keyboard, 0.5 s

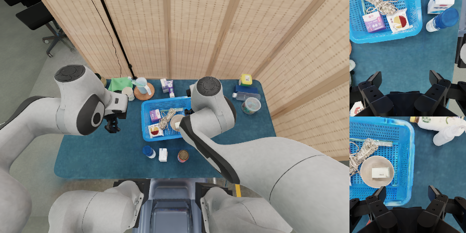R 126 644 283, 8 98 17, 97 -11 20, 76. L -255 589 223, -1 100 0, 1 0 -100, 85. Camera 871, 1 92 38, 100 -1 0

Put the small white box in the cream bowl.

R> d75 r53 s20 z9
